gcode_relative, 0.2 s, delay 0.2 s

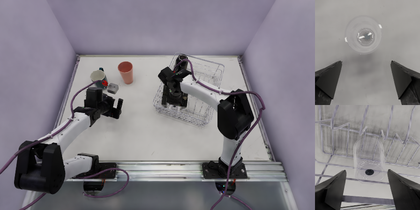R 306 -74 97, 25 -5 -97, -14 -99 2, 71. L 298 249 83, 64 -21 -74, -34 -94 -3, 87. Camera -111 12 855, 49 0 -87, 0 -100 0

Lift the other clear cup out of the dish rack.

T1 G91 G1 X0.0 Y0.0 Z0.0 A0.0 B0.0 C0.0 S71.9
T2 G91 G1 X0.3 Y0.2 Z0.0 A0.0 B0.3 C0.0 S87.9
